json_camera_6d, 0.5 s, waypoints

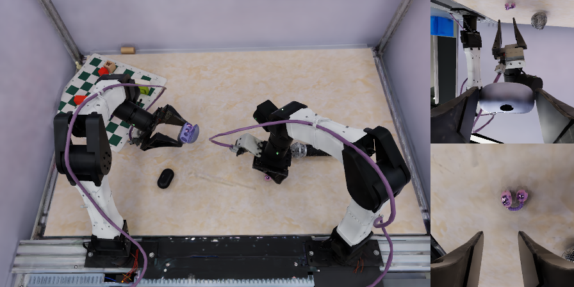R 185 92 974, -15 62 77, 22 -74 63, 40. L -99 -26 930, 80 49 35, 26 -81 53, 65. Camera 960, -4 -47 -88
{"right": {"position": [0.185, 0.092, 0.974], "rotation": [-0.965, -0.263, 0.024, 0.218, -0.743, 0.633], "gripper": 0.040}, "left": {"position": [-0.099, -0.026, 0.930], "rotation": [-0.542, 0.331, 0.772, 0.259, -0.809, 0.528], "gripper": 0.065}}

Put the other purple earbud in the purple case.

{"right": {"position": [0.173, 0.082, 0.975], "rotation": [-0.798, -0.427, -0.426, 0.105, -0.794, 0.599], "gripper": 0.040}, "left": {"position": [-0.099, -0.026, 0.930], "rotation": [-0.542, 0.329, 0.773, 0.259, -0.810, 0.527], "gripper": 0.024}}
